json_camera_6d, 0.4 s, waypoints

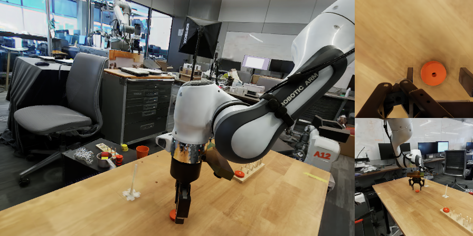R 5 249 529, -11 95 30, 2 31 -95, 63. Camera 419, 14 -94 -31
{"arm": {"position": [0.005, 0.249, 0.529], "rotation": [0.993, 0.103, 0.050, 0.016, 0.305, -0.952], "gripper": 0.063}}

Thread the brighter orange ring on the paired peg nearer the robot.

{"arm": {"position": [-0.001, 0.258, 0.533], "rotation": [0.990, 0.123, 0.065, 0.023, 0.314, -0.949], "gripper": 0.064}}
